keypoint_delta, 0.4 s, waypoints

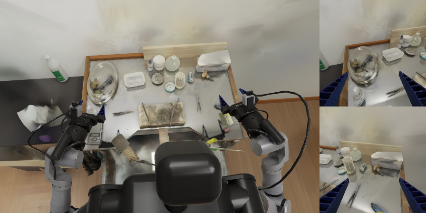R 326 861 458, -32 23 92, 94 -1 33, 103. L -313 880 414, 17 26 95, 98 -1 -18, 103. Camera 1067, 0 91 41, 100 0 0

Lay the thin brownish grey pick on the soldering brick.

L537493507427536505537535475
